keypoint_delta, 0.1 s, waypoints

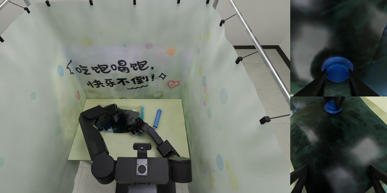R -139 1321 594, -62 65 43, 55 -3 83, 100. L -299 1330 684, 1 100 1, -97 1 -26, 35. Camera 1358, -2 83 56, 100 2 0

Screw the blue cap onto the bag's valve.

R506522495510509496506514488 L500498500531501512465501485
